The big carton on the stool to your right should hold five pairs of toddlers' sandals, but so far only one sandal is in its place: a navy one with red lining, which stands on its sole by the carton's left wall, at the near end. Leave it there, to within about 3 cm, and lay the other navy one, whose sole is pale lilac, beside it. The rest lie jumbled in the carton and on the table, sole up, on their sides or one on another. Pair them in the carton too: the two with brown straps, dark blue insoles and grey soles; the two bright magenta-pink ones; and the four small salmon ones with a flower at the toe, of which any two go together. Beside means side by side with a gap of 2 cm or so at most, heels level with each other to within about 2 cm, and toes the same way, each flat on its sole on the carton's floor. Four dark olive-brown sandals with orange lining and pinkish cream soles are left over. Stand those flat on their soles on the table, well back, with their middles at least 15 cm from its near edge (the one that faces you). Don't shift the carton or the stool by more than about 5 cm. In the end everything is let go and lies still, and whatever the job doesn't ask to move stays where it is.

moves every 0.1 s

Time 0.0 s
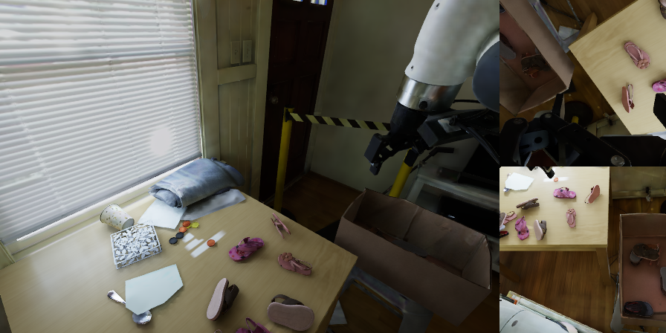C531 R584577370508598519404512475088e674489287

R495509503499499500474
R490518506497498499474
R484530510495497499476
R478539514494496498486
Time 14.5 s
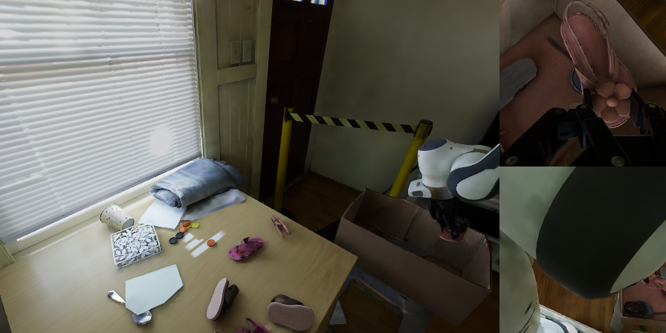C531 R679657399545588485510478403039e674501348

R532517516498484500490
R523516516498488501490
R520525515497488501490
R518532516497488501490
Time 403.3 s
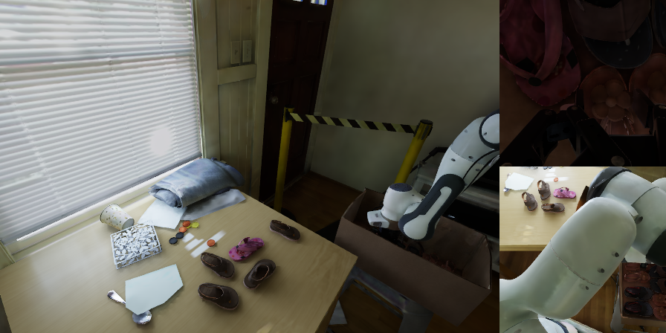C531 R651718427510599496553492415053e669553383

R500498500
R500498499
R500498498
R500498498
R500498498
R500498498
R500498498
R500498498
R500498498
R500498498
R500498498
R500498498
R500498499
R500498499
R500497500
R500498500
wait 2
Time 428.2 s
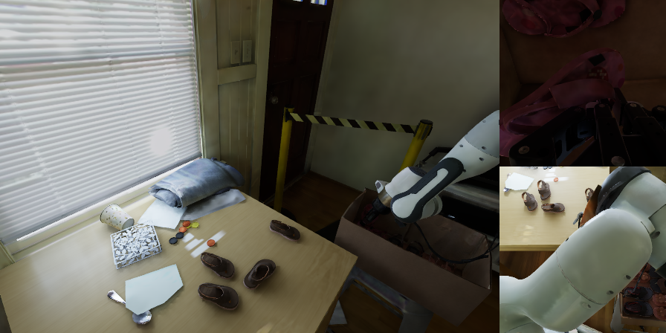C531 R635698454477595523430501429011e678549382

R501499498
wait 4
R499509505
R497517510
R496526514
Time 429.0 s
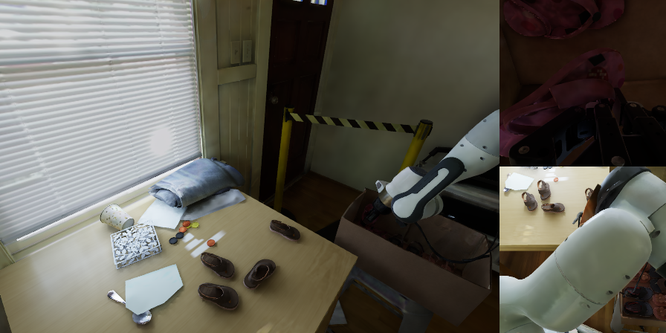C531 R635698453477595523430501429011e678549382

R495535518
R495533516
R496534514
R496533513
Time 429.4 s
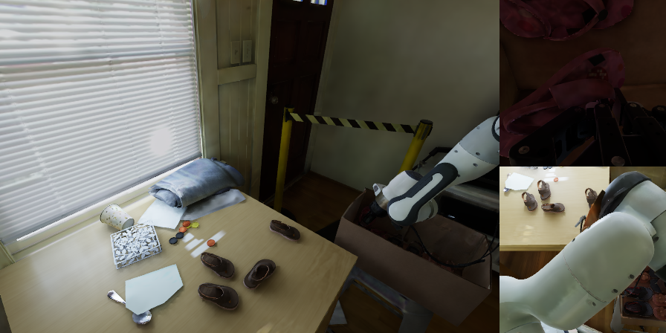C531 R634704456477594523429500429011e677555383

R497527511
R498527510
R498526509
R499525508
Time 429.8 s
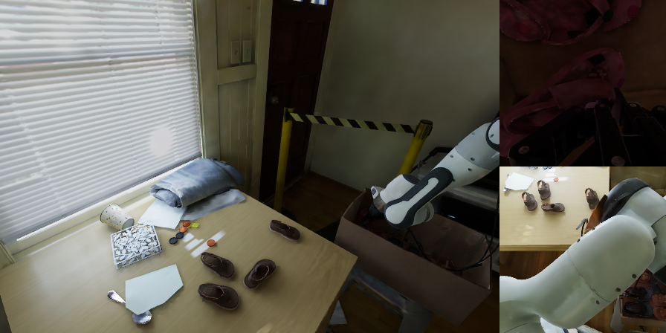C531 R634708457477594524429500430011e677560384

R499523507
R499522506
R499522506
R499521506
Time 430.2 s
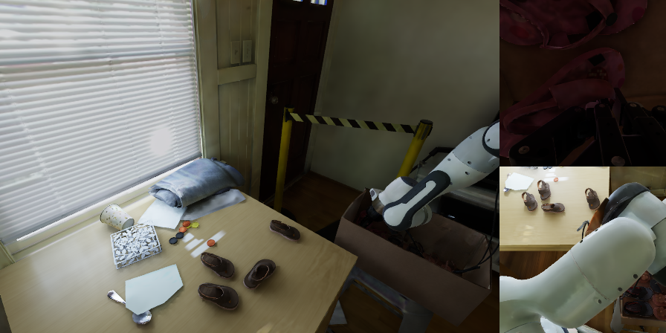C531 R633711457477594524429500430011e676563384

R499519506
R500516505
R500514505
R500512504
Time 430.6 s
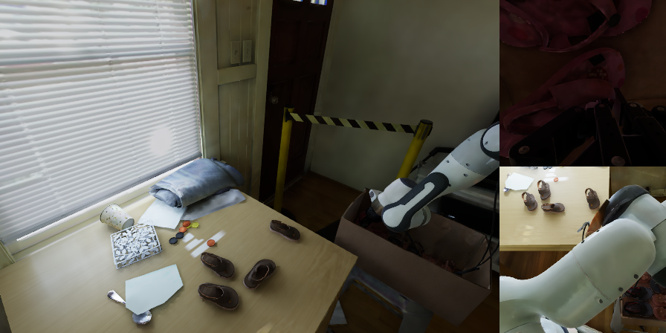C531 R633713458477594524429500430011e676565384

R500512504
R500512503
R499511504499499499530
R499510504499499499530
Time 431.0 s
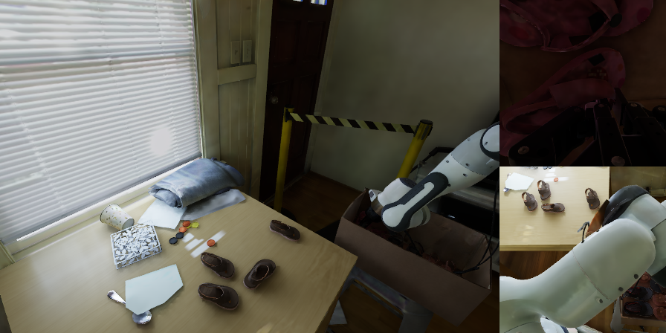C531 R633713458477595523429500429017e676565384

R498510505499499499528
R498509505500499500519
R498508504500499500510
R499508503
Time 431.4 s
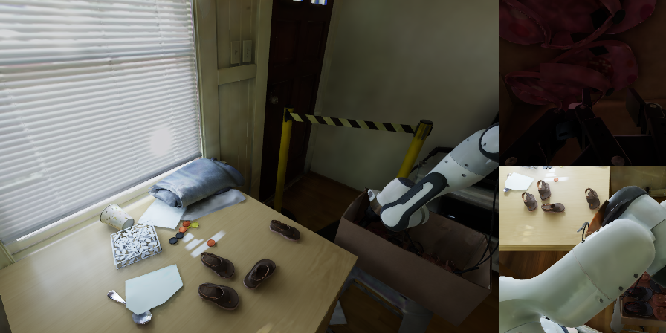C531 R633713459477595523430501429040e676566384

R499508502
R499508502
R499508502
R499507501
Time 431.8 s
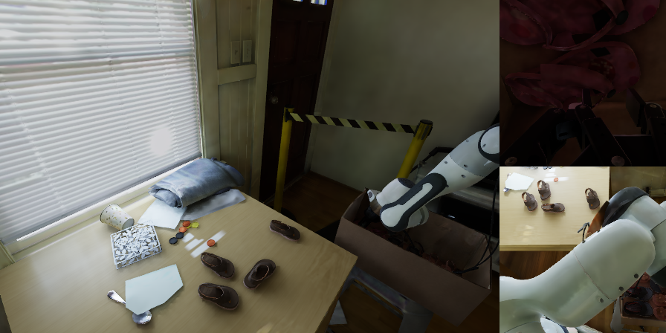C531 R633714459478595523430501429040e676567384

R498505501
R498503501
R498500501
hold
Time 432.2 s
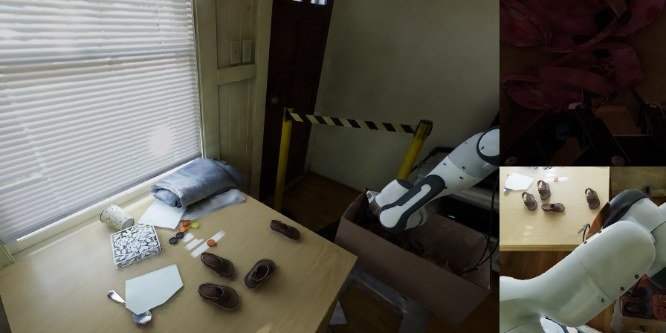C531 R633716459477595523430501428040e676568384

hold
hold
hold
R501499498
R501499498
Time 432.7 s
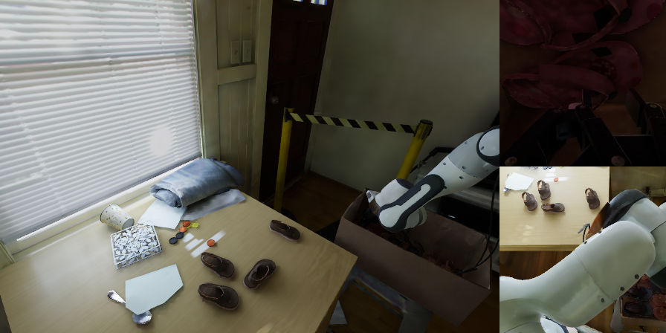C531 R633716460477595523430501428040e676568384

R501499498
R500499498
R500499498
R500499498
R500499498
R501499498
R501499498
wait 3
R500498500
R500498500
R500498500
R501488499
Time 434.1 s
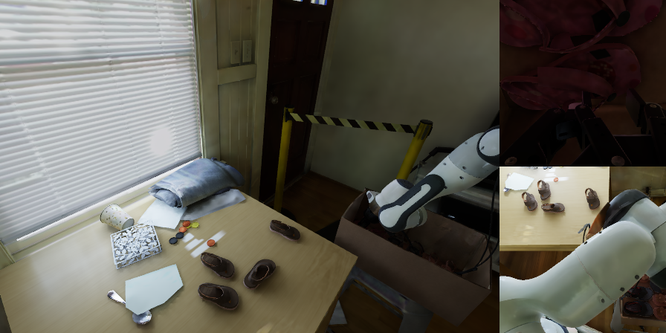C531 R633716459477595523430500429040e676567384

R503479497
R505464496
R506452494
R506441493500501500540
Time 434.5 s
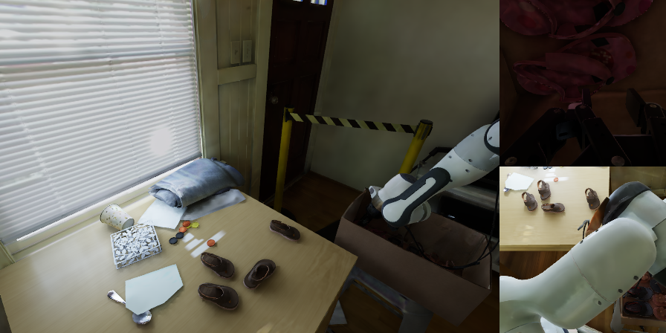C531 R634707459477594523430501428042e677560384

R505435491499501500540
R503428490499501499540
R502424489498501499536
R502421490498501499528
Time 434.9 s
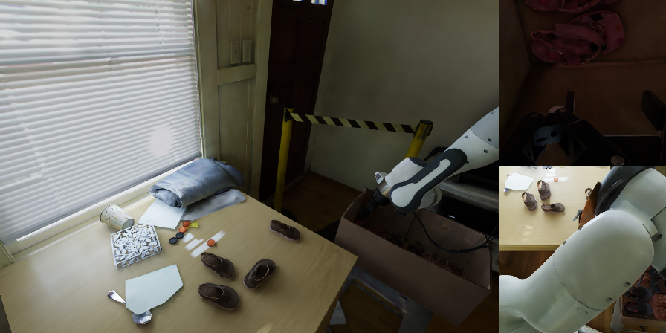C531 R634687459476594524431501428074e680543380

R502419490498502499519
R503423491498502499510
R503428492498502499500
R502439493499502499500
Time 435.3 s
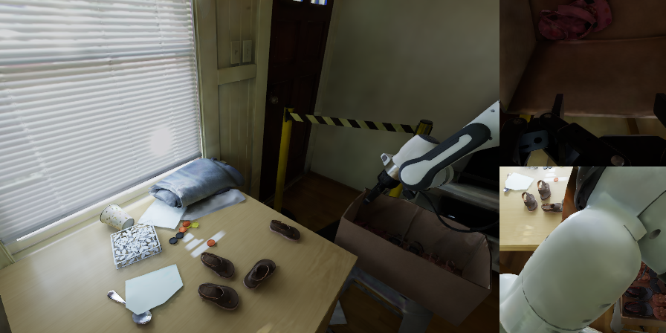C531 R633666458476594523431500427088e683527372

R502448495
R501462497
R501472499
R501483501
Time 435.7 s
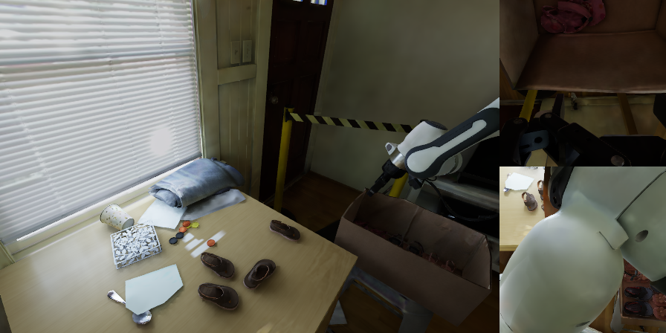C531 R633655456477595523432501427088e684519366

R501490503
R501494504
R501495506
R501495506
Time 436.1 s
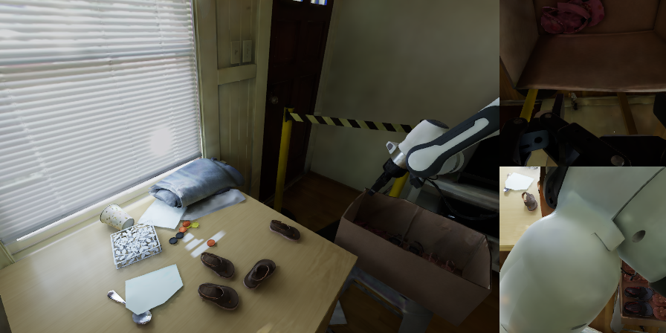C531 R633654456477595523431500427088e684517365

R500496506
R500497505
R499498504
R499500503
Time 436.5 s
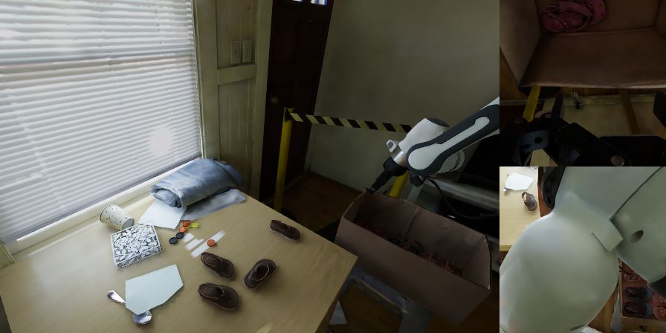C531 R634652456477595523430501428088e684517365

R499501502
hold
hold
hold
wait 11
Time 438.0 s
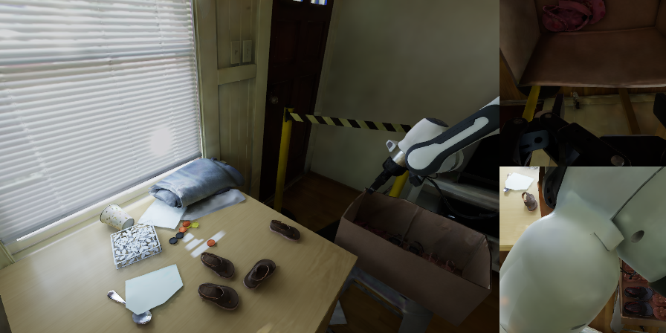C531 R633653457477595523430500429088e684517365

hold
hold
hold
hold
